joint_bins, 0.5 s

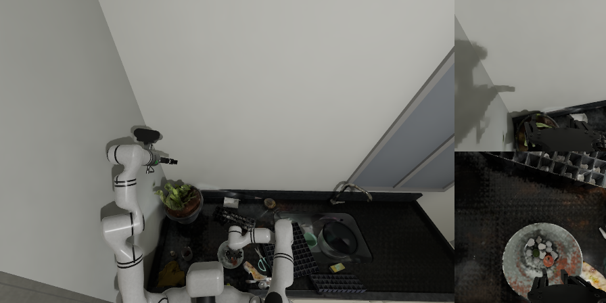R joints 71 87 -150 -98 -104 -76 269, 259 -97 81, 0 -1 -100, -4 -100 1, 29. L joints -125 -57 86 1 143 99 -170, 523 225 592, 61 -7 -79, -16 -99 -3, 62. Camera -53 -57 1255, 70 1 -72, 2 -100 1

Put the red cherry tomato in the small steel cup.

123 132 123 132 121 133 127 122 128 128 128 128 128 128 128 255
